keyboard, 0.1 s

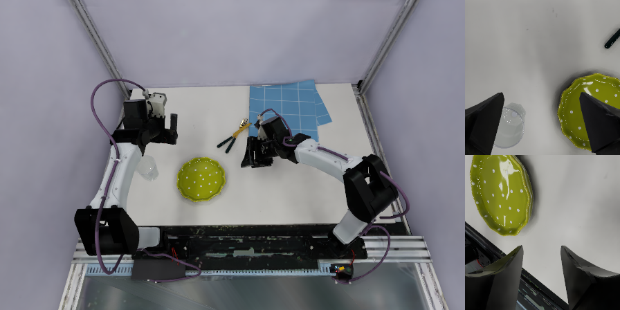R 34 847 448, -62 74 27, 79 57 24, 47. L -271 747 525, 12 68 73, 98 2 -19, 89. Camera 955, -3 87 50, 100 3 0

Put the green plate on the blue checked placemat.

R> a6 f3 s2 x1
